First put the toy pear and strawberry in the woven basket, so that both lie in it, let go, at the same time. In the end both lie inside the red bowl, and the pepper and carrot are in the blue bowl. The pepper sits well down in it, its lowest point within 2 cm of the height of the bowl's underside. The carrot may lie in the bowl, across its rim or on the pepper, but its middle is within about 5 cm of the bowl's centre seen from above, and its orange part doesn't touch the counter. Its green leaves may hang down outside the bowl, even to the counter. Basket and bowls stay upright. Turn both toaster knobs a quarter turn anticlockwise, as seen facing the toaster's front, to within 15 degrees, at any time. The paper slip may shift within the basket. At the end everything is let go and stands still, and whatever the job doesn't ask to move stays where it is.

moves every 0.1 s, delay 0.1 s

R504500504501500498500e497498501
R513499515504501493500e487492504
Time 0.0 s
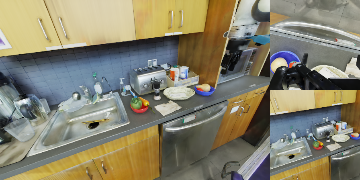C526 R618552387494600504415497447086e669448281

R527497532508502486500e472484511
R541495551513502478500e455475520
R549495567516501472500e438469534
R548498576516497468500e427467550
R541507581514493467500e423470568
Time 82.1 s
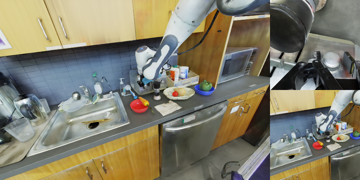C526 R511586446505589546410524464045e575473339

hold
hold
hold
hold
hold
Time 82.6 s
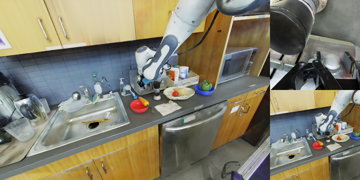C526 R511586446506589545410524465045e575473339

hold
R499500502501500500460
R499500502501500500460
R499500502501500500460
R500500502501500500468
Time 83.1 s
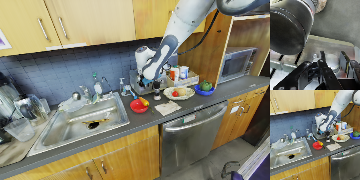C526 R511586445506589545410524464032e575473339

R500500502501500500468
R500500502501500500468
R500500502
R500500502
R500500502
R500500502
R500500503501500498490
R500500503502500497490
R500499503503500493490
R501499503504499490490
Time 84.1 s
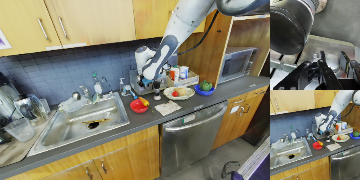C526 R511586445507589546410525464032e574473338

R501499503505499486490
R501499504506499484490
R501499504507499482490
R501499504508499482490
R501499504508499481490
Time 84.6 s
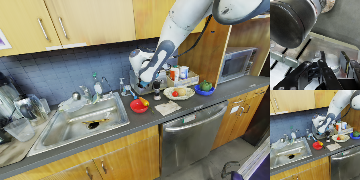C526 R512586446520584551416542464032e570477335

R501499504508499482490
R501499504508499482490
R501499504508500482490
R501499503508500482490
R501499503508500482490
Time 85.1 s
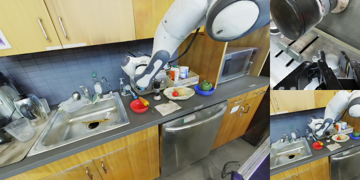C526 R512586446536573558429562466032e564485332

R501499503508500482490
R501499504508500482490
R501499503508500482490
R501499503508500482490
R501499503507500484490
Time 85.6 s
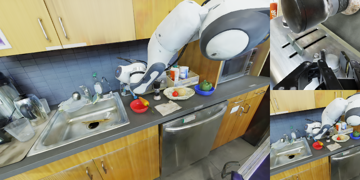C526 R512585446549558565445579471032e559494330

R500499503506500487490
R500499503504500491490
R500500503503501495490
R500500503
R500500503
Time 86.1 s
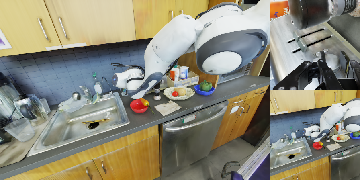C526 R513585446556548568456587475032e557501329

R500500503
R500500503
R500500503
R500500503
R500500503
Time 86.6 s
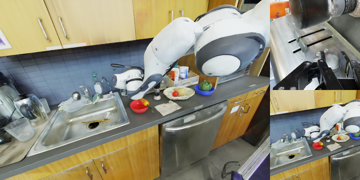C526 R513585446557546568457587476032e557503329

R500500503
R500500503
R500500503
R500500503
R500500503500499501518
R500500503500499501518
R500500503500499501518
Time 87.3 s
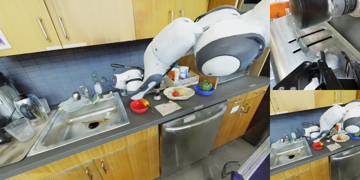C526 R513585446557546568458588477035e557503330

R500502500499500501510
R492498487
R484493477
R481488466498500501500
R482485457497501502500
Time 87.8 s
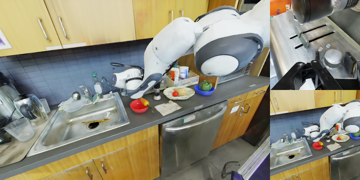C526 R510583447555546569457587477049e557503330

R489487452491504507500
R496490451485507512500
R504493450480508517500
R509494449477509519500
R509497446476508521506
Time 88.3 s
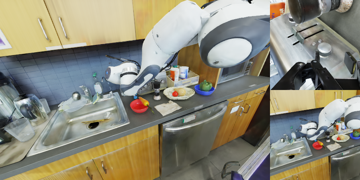C526 R504579437552557564446579472049e558495327

R509499443475507521506
R508501440475506521500
R508501438474505521500
R508501437474504521500
R508500437475503521500
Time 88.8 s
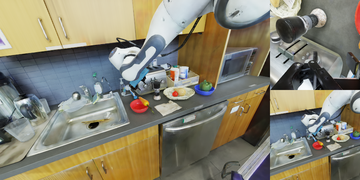C526 R503577426538582542425554463056e566478329

R509499437476503520500
R509499438477503519500
R509500445481501515500
R508501450484501513500
R508502453485500511500
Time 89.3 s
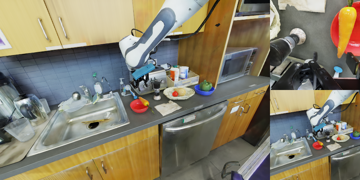C526 R504575414519596521413527459056e577465331

R507503455486500510500
R507502458488500509500
R507502462489499507500
R507502463490499507500
R506502464490499506500
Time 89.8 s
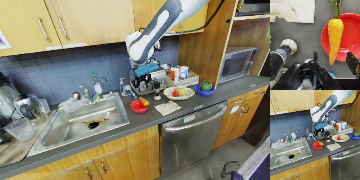C526 R504574408510599510409513460056e582461331

R506502464490499507500
R506502466491499506500
R506502469493498504500
R507502472494498503500
R506503473495498502500
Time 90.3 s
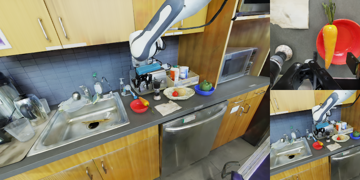C526 R504574405504600505408506461056e585458332

R506504474495498502500
R506504475495497501500
R507504478496498500500
R507504483497499500500
R507504489
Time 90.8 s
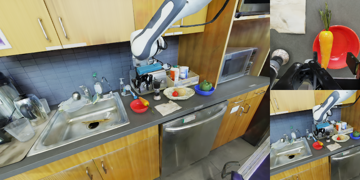C526 R504574400502600501409502459056e586457331

R504504495
R502503499
R499502501
R498501502
R498500502
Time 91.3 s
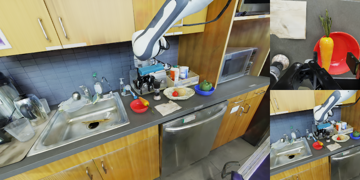C526 R506575398502600500409502459056e587456330

R499500503
R499500503
R499500503
R499500503
R499501502
R498501502
R498501502
R498501501
R499501501
R499502501
R500502501
R500513501500499500500
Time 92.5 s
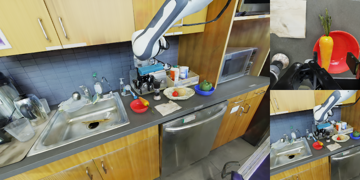C526 R506574398502600500409502459056e587456330

R500524501500498500500
R500532501
R500537500500496501500
R500536500500497501500
R500532499499497501500
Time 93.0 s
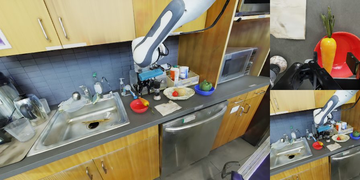C526 R506583399503600501409503458056e584459331

R500522498
R500517498
R499513498
R499511498
R499511498
